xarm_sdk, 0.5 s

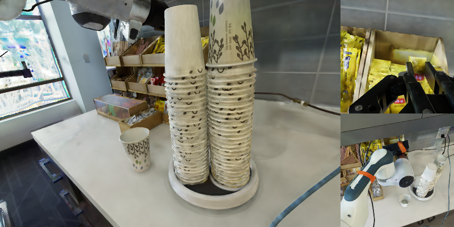R 702 -140 387, 95 -12 -29, -8 -99 15, 23. Camera 201 -502 341, 67 64 -38, 65 -75 -11
arm.set_servo_cartesian([702.4, -140.0, 387.5, 152.4, -71.1, 21.8])
arm.set_gripper_position(225)

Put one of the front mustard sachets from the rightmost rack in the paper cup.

arm.set_servo_cartesian([655.1, -137.6, 396.5, 166.5, -70.9, 6.9])
arm.set_gripper_position(128)
